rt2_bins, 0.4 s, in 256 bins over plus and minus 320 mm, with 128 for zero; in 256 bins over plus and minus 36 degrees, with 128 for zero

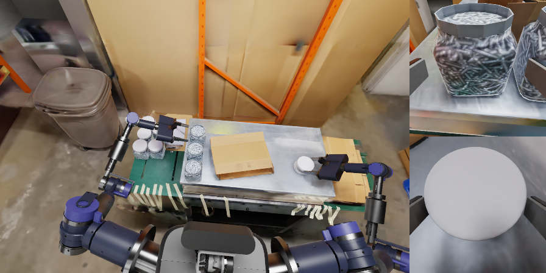R 488 -519 237, 35 56 -75, 85 -53 0, 89. L 626 181 248, 7 -94 -35, -100 -8 0, 90. Camera -89 31 1360, 53 3 -85, 9 -100 2

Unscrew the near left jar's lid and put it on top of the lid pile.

0 128 128 124 128 128 128 117 128 128 128 128 128 128 0
